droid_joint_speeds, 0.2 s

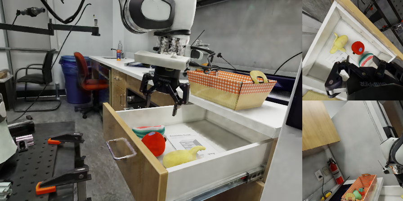R joints 10 6 -11 -143 6 145 -48, 447 -2 -8, -8 5 -100, -66 74 9, 89. Camera 214 -472 177, 38 88 -28, 92 -38 6

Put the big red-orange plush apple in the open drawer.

[0.03, 0.00, -0.03, 0.00, -0.01, -0.01, 0.01, 0.00]
